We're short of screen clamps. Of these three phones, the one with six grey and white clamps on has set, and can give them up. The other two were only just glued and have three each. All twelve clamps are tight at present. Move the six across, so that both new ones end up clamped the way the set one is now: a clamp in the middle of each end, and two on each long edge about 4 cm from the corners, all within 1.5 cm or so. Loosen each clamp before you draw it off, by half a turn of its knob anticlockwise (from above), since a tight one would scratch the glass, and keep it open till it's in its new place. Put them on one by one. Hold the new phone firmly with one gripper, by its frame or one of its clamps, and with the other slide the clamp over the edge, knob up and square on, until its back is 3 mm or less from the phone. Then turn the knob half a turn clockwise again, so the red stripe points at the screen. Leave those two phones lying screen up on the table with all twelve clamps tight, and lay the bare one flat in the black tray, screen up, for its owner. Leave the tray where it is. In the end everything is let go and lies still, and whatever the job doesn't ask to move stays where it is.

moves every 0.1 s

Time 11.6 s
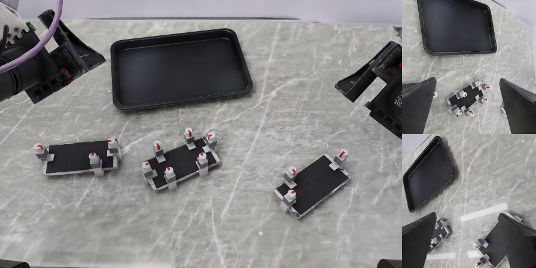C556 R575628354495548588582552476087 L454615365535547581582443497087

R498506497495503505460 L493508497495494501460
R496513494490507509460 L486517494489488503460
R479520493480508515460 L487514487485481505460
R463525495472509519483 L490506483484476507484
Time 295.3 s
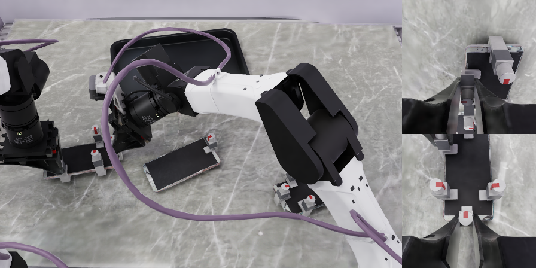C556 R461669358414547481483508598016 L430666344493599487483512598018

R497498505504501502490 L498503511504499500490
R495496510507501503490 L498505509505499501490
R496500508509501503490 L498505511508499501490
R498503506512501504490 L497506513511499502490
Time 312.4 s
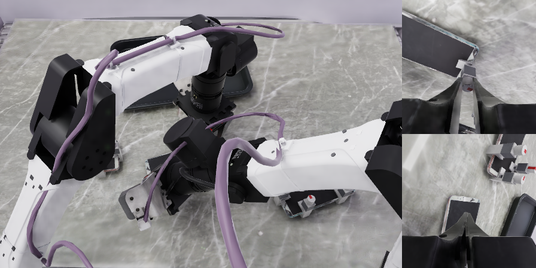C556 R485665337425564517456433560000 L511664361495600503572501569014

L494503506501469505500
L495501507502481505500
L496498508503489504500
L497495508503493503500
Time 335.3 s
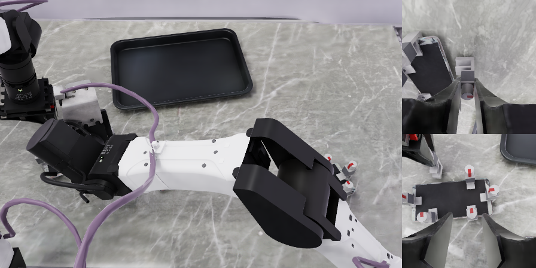C556 R452660351471546584594500533042 L421665371490599497473500596017

R501535500499492497500 L490500497500482499490
R503539503498492495500 L496500496499489499490
R503537507497493495500 L500500496498493499490
R503530509497495497500 L501499496498496499490
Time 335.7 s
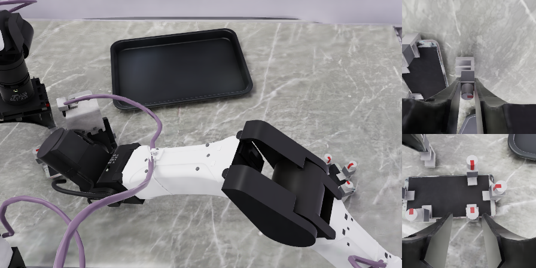C556 R452667352468547582593497538042 L419665371491600497463499593018

R503523508497496498500 L502499496498497499490
R503517504498497498500 L502499495
R502515500498497498500 L501499496
R503514498498497498500 L501499497
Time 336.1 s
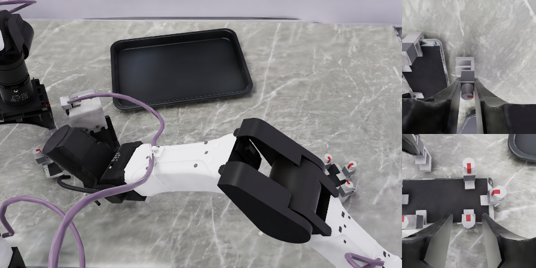C556 R452669354467546582592497538042 L419665370492600495461501592018

R503514498497497498500
R503514497497497497500
R504514497497497497500
R504513498498498497500 L499499502
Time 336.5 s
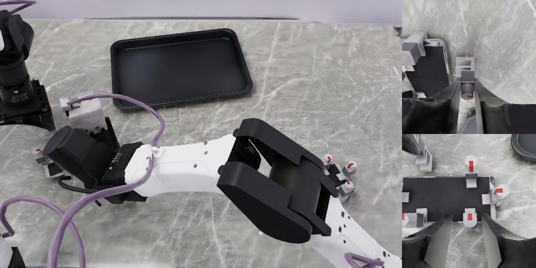C556 R452670353466547581592497540042 L419665369492600494460502592018

R504511499498499498500 L499499502
R502506501 L499499502
L500499502
R500498501 L500499502
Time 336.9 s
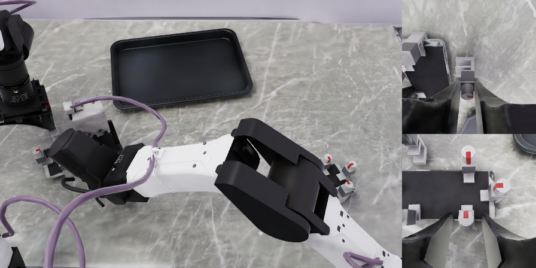C556 R453673353466549580591496541042 L419665369492600494460502592018

R500497500 L499499502
R500497500 L499499502
R500498500 L500499502
R500498500
R500498500
R500498500
R500498500
R500498500
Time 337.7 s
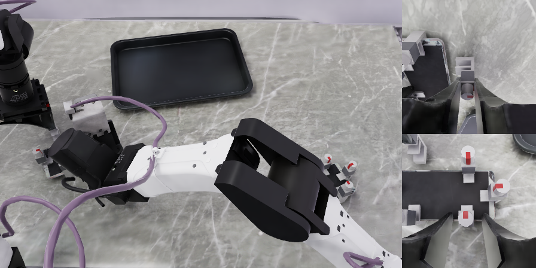C556 R453673353466549580591496541042 L419665370492600495460502592018

R500493500501500501483
R500489501501501501483
R495479506505501505463 L497500509504500502490
R490470510509502508474 L495500517507499503490
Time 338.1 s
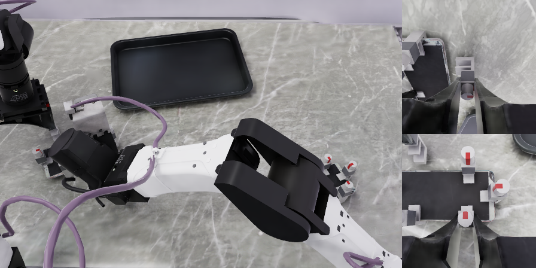C556 R453673353466549580591497541016 L419665370492600495460501592018

R496479504510501507485 L499499504508500504490
R502488497510501505485 L503499489508501505490
R503487497509502504485 L503500483506501504490
R502488497506502502490 L502497485504500504490
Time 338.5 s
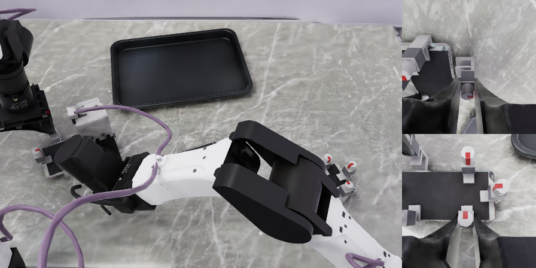C556 R453673353464542583591498541016 L420665367491600499461498592018

R502488500504502500490 L500497499504500503490
R502488500503502500490 L499502500502500503490
R503488500503502500490 L499504498501500503490
R502488500503502500490 L499504498
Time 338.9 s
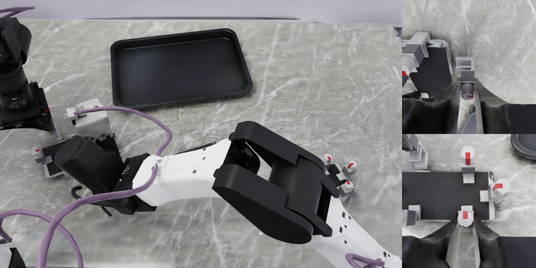C556 R453673353464541584591498541016 L420664367491600502461494592018

R503489501502502500490 L499504497
R502489501 L499504497
R502489501 L499503497
R501490501
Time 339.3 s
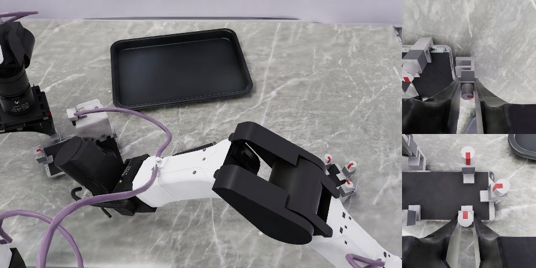C556 R454672353465541584592496540016 L420665366489599502462494592018

R500490501 L498498501
R498491501 L499498502
R496491500
R495492500501499503490
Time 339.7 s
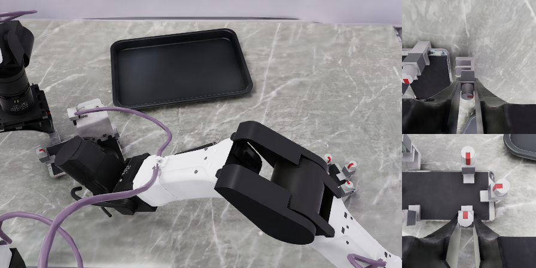C556 R455672353467542585592494539016 L420664367488599503461492592018

R495492500501499503490
R495492501501499503490
R495492500501499503490
R495493500501499504490
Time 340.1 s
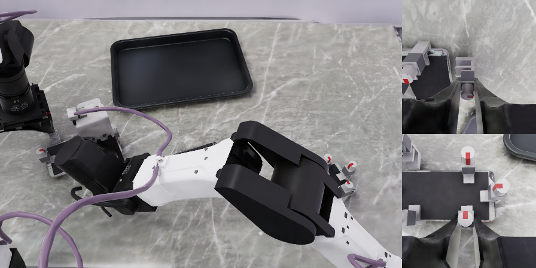C556 R455672353467542585592494539016 L420664367488599503461492592018

R495493500501500504490
R495493500501500504490
R495493501501500504490
R495493501501500504490
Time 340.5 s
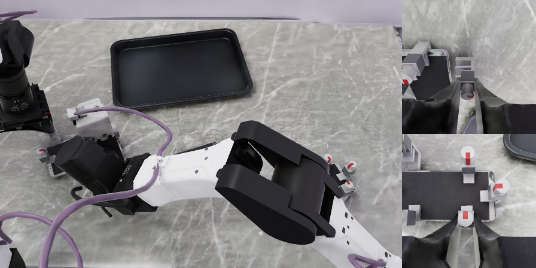C556 R455672353467542585592494539016 L420664367488599503461492592018

R495494500500500503490
R496495500
R497497500
R497497500
R498497500
R498497500
R498497500
R498497500
R498498500
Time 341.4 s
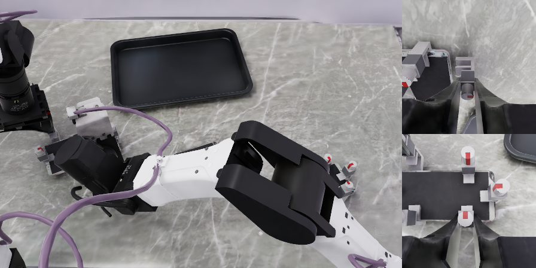C556 R454671354466540585592495539016 L420664367488599503461492592018

R498498500
hold
hold
R501502499
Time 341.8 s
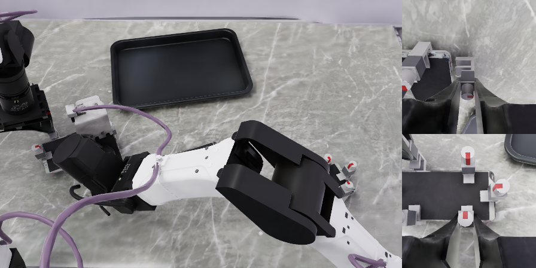C556 R454670354466540585592497539016 L420664367488599503461492592018

R501502499
R501502499
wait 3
R499504500500499501490 L503500504500501499490
R499506500 L505500508501502499490
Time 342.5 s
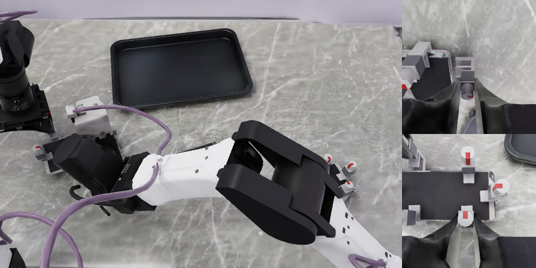C556 R454670354466540585592496539016 L420665367488599503461492592018

R499509500 L505500508
R500512500 L504499506
R501512500 L502498503
R501512500 L502498501
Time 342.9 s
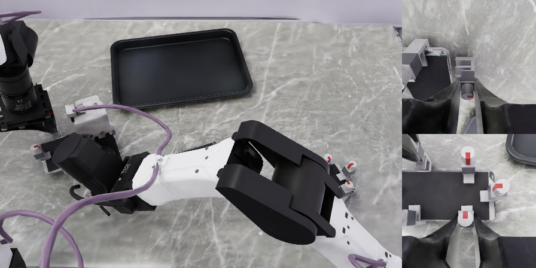C556 R453670354465540585592497539016 L421665368488599503462493592018

R502513500 L502498501
R503514500 L502498501
R503514500 L502498501
R503514500 L501498501
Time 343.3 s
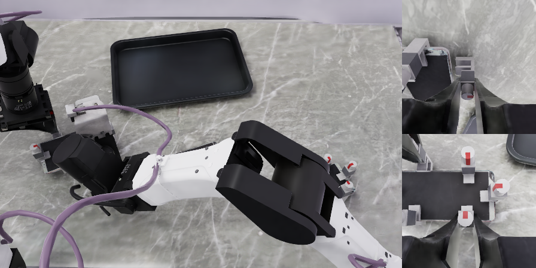C556 R453670354464539585592498539016 L421665368488599503462493592018

R503514500 L501498501
R503513500
R502511500
R502509500
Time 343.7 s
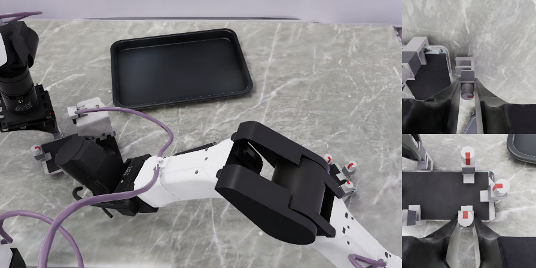C556 R453671353464539585592499540016 L421666368489599503462493592018

R502509500 L500497501
R502510500500500497490 L500497501
R502509500500500497490 L500498501
R502509500500500497490
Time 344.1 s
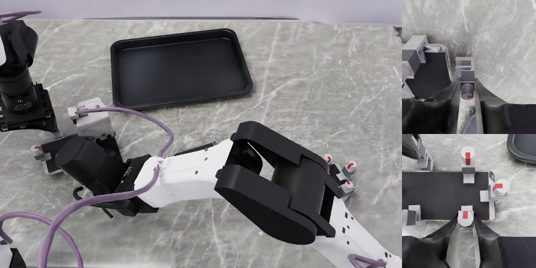C556 R453671353464539585592499540016 L421665368489599504462492592018

R502508500
R501505501
R501502501
hold
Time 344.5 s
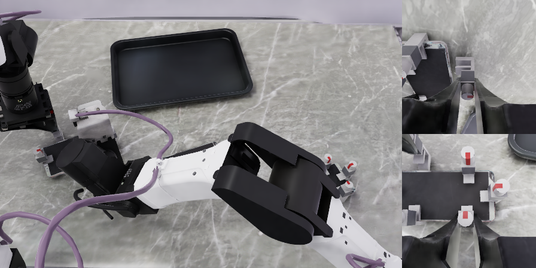C556 R454673353464540585592497540016 L421665368489599504462492592018

hold
L499499499
L498497498500498501490
L499497496
L500498495
L502499491
L503500488
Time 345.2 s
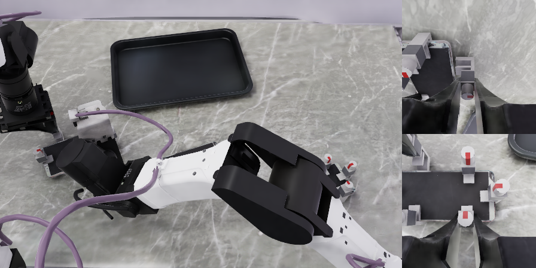C556 R454673353464540585592497540016 L422665366489599504462492592018

L504501486
L504500487
L503500489
L502500490
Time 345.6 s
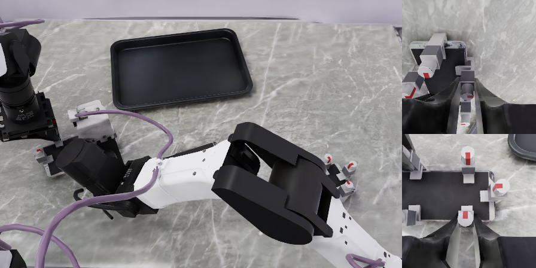C556 R454673353464540585592497540016 L424665362489599504463492592018

L502500491500499501490
L502500492
R503506497497501498490 L501502494498500500490
R506512494495500496490 L501504493496500499490
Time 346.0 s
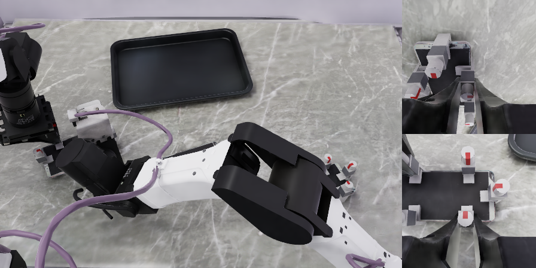C556 R454672353464540585591496540016 L424665360488599505462491592018

R505513496493500495490 L502505492493500498490
R504514498491501495490 L502506490490500497490
R502512500490501496490 L500507497490500497490
R499511501491500498490 L498507504489499496490
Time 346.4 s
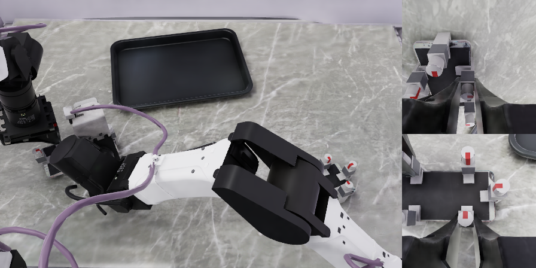C556 R453672353466543584592495539016 L424666361489599504462492592018

R500510501493500499490 L498505503490499496490
R502510500494500499490 L498504500492500497490
R504509499495500499490 L498503495494500498490
R504509499495500499490 L497502494495500499490
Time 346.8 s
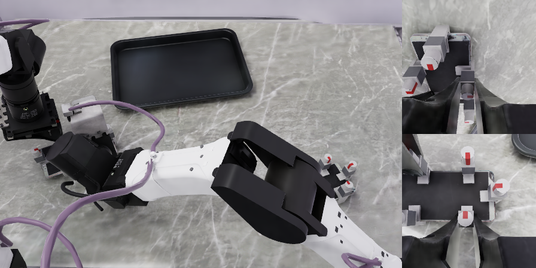C556 R452672354467546582592496539016 L425667362491600499462498593018

R504509499496499499490 L496502496496499499490
R504509499496499499490 L496502497496499500490
R504508499497499499490 L497502497496499500490
R504508499497500499490 L498502497496500500490
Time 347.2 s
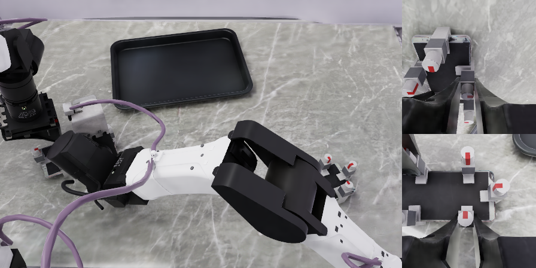C556 R452673354466546582592497540016 L424667362492600497462500592018

R504508499 L499501497
R504507499 L499501497
R504507499 L500501497
R504507499 L500501498
R504507499 L500501498
R504507499 L500501498
R504507499 L500501498
R504507499 L500501498
R504507499 L500501498
R504507499 L500501498
R505504499503500501490 L496497497504500502490
R506500498508501503490 L491493497508500504490
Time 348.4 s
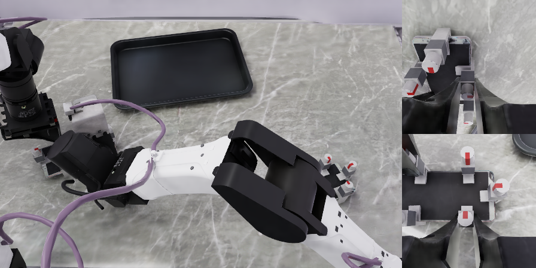C556 R452673354466546582592498540016 L424667362492600496462500592018

R507501499507501503490 L491493497508500504490
R506501499506501501490 L491494498507500504490
R505502499504502499490 L493496501505500504490
R505502499503502499490 L495498502504500503490
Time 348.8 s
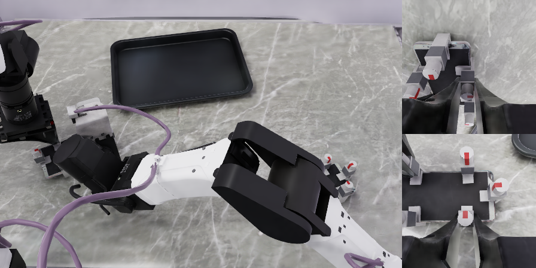C556 R453673353464542583592499540016 L423666361490600499462497592018

R505502499503502499490 L496497503505500503490
R505502499503502499490 L496497503505500503490
R505502500503502498490 L497497503504500502490
R505502500 L497498504503500502490
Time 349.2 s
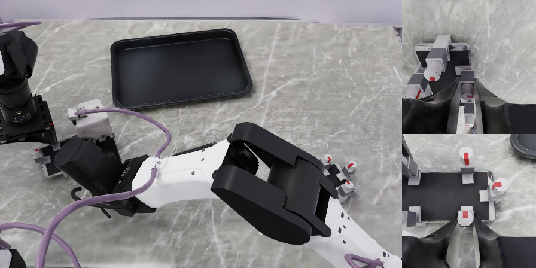C556 R453673353464540584592500539016 L422665360489599501462495592018

R504502500 L498499504
R504502500 L499499504
R504502500 L499499504
R504502500 L499499504
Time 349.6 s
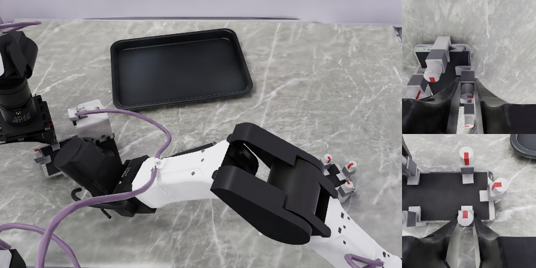C556 R453673353464540584592499539016 L422665360488599501462494592018

R504502500 L499499504
R504502500 L500499503
R503502500 L501499502
R502502500
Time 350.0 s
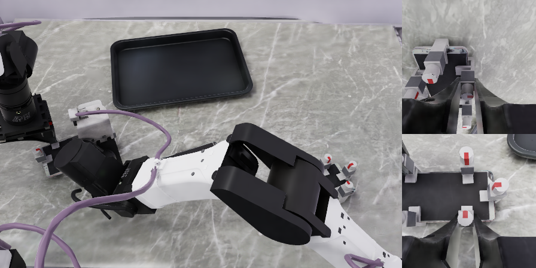C556 R453673354466539585592499538016 L422665361488599503462493592018

R501502499
R501502499
R501502499
R501502499
R501502499
R501502499
R501502499
R501502499
R501502499
R501502499 L504500499
L507500497499499499490
L508500495
L506500493
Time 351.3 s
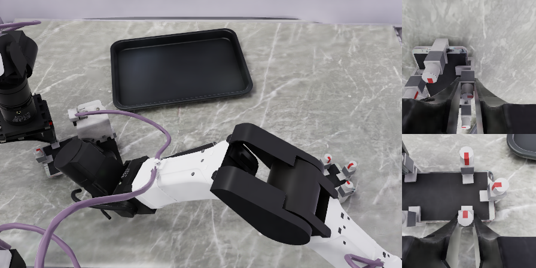C556 R453673354466539585592498538016 L422665361488599503461493592017

R503507497497499497490 L506502492498500499490
R506512494495499495490 L506504491496500498490
R505512496493499495490 L506505490494501497490
R504511497491499495490 L506506489492501497490
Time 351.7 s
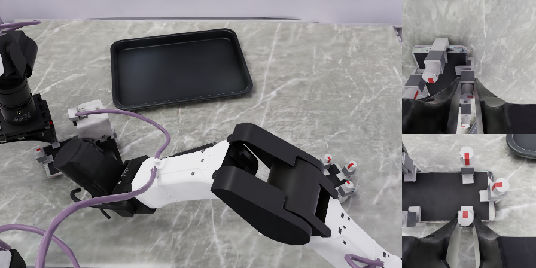C556 R454673353467541585593498538016 L422665361488599503461493592018

R501509500491499495490 L503506494492501497490
R499507502492498497490 L499506500491500497490
R498508503493498498490 L499504501493500497490
R498507503495498500490 L499502501495501498490
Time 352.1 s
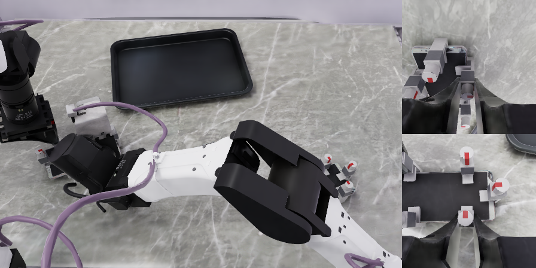C556 R454673353469547583593496537016 L423667361490600497461499592018

R497507503497498500490 L499501499497500499490
R497507503497498501490
R497507503497498501490
R496507503497498501490
R497507502
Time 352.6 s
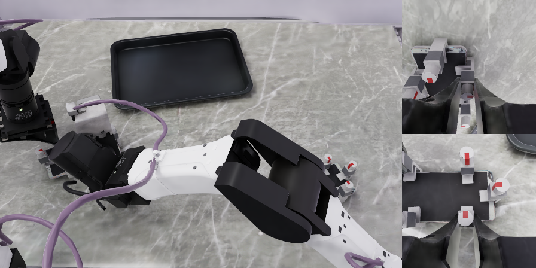C556 R454673353468548582592496538016 L423667361491600496460500592018

R497507502
R497506501
R497506500 L500500498
R498506500 L501500498
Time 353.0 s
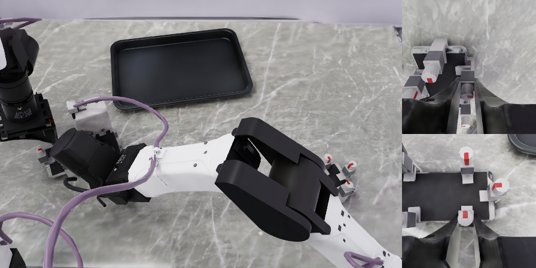C556 R454673354467548581592497539016 L422667362491600496460500592018

R499506499 L501500497
R499506499 L502500497
R499505499 L502500497
R499505499 L502500497
R499505499 L501500497
R499505499 L500500497
R500505499 L500500498
R500506499 L500500498
R500506499
R500506499
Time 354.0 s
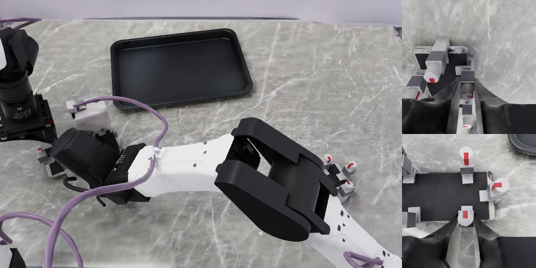C556 R454673354467548581592497539016 L422667361491599495460501592018

R500506499
R500505499
R500505499
R500503498505500502490 L504497500504500502490
R500499497510500504490 L507493499509499504490
R500500497509500504490 L506493499509499503490
R501500497507500503490 L505494501508499503490
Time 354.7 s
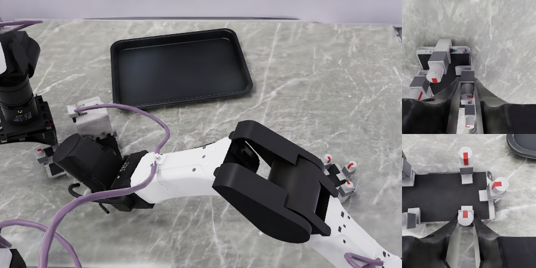C556 R454673354466542584592497538016 L422666360488599498460497592018

R501500497503500502490 L506497501505499501490
R501501497 L507500499503499500490
R501501497 L508500497503500499490
R501501496 L509500495503500499490
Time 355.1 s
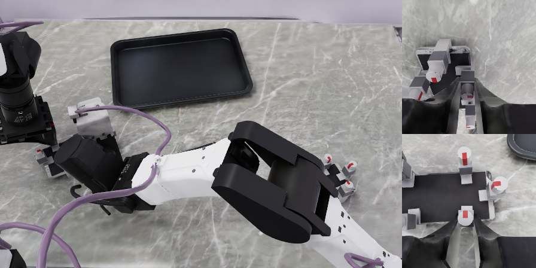C556 R454673354466541584592498539016 L422666360487599499460496592018

R504507494499499498490 L509501495502500498490
R507512491497499496490 L509502496501500497490
R506512493495499495490 L509502495498501496490
R505512495493499494490 L510503494496501496490
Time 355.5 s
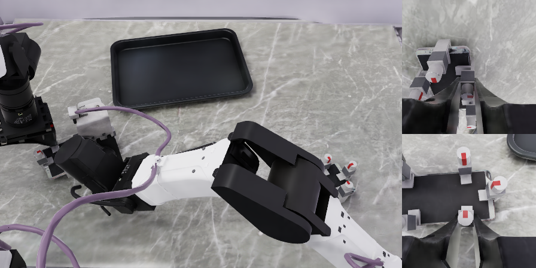C556 R454673354466541584592498539016 L422665359487599500460495591018

R503510497492500495490 L508504499495500495490
R500507499493500496490 L505504505495500495490
R501507498495500497490 L505504504495500495490
R501507498496500498490 L506502503498500495490
